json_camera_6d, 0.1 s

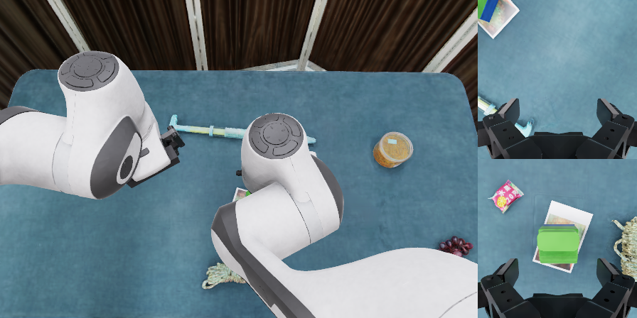R 52 78 719, 2 33 94, 3 94 -33, 85. L -179 12 692, 0 36 93, -86 48 -19, 85. Camera 854, 1 -36 -93
{"right": {"position": [0.052, 0.078, 0.719], "rotation": [0.999, -0.036, -0.005, 0.032, 0.944, -0.329], "gripper": 0.085}, "left": {"position": [-0.179, 0.012, 0.692], "rotation": [0.515, 0.800, -0.309, -0.857, 0.478, -0.190], "gripper": 0.085}}

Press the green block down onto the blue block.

{"done": true}
